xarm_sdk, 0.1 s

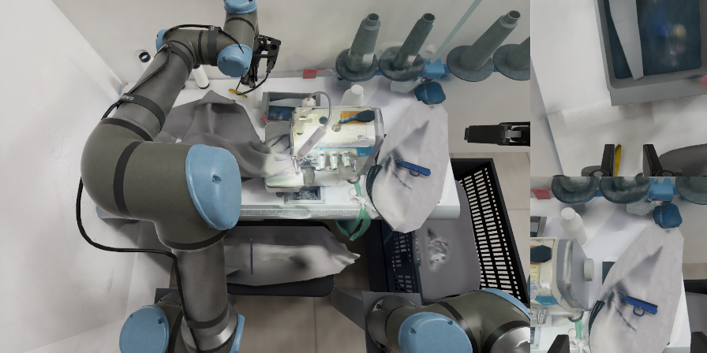R 374 -367 593, 47 0 -88, 0 -100 0, 88. L 741 100 282, 4 -1 -100, -97 22 -4, 24. Camera 146 7 1041, 32 6 -95, 1 -100 -6
right.set_servo_cartesian([374.5, -366.5, 592.5, -179.9, -27.9, -0.3])
right.set_gripper_position(850)
left.set_servo_cartesian([740.6, 99.7, 282.0, -177.8, -0.4, -102.8])
left.set_gripper_position(234)

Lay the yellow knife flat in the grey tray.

left.set_servo_cartesian([750.3, 160.8, 269.8, -176.4, -0.3, -112.5])
left.set_gripper_position(239)
